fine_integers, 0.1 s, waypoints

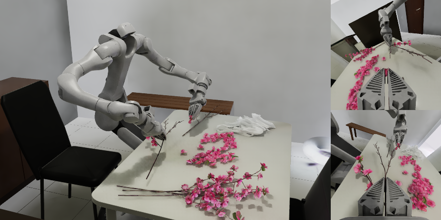R 334 -252 92, 19 72 -67, 95 3 30, 4. L 412 10 120, 2 -89 -46, -90 18 -39, 8. Camera 874 -1733 823, -32 88 -34, 94 34 0
33364,-25219,9197,-16749,-19726,-10373,381,41215,967,11989,12419,-19338,11944,774

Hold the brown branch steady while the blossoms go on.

33208,-25168,9893,-15953,-20261,-10839,0,38108,459,12742,11408,-19683,12176,0
